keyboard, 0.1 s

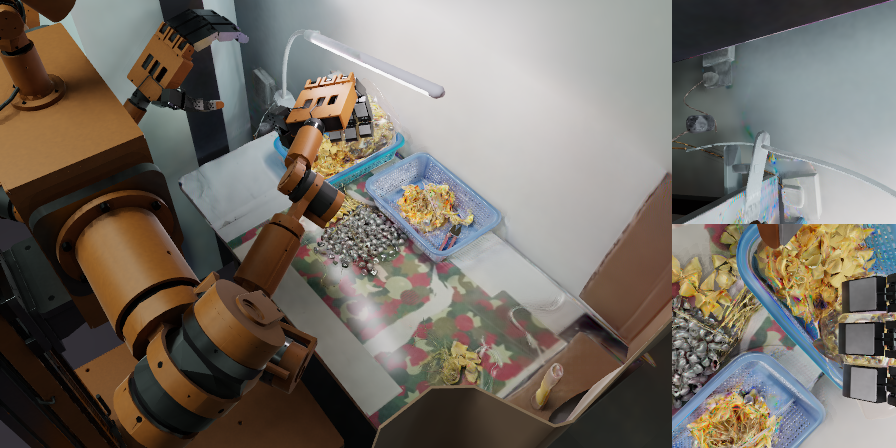R -26 909 989, 11 97 -21, -90 1 -43, 61, tips -130 -49 135, -162 -118 132, -140 -147 130, -116 -173 117. L -291 885 1194, 46 82 35, 1 -39 92, 121, tips -132 38 143, -217 178 106, -192 209 104, -161 233 94. Camera 1049, 0 76 65, 100 0 0

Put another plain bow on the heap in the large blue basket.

R> a3 r4 s2 j1 x1
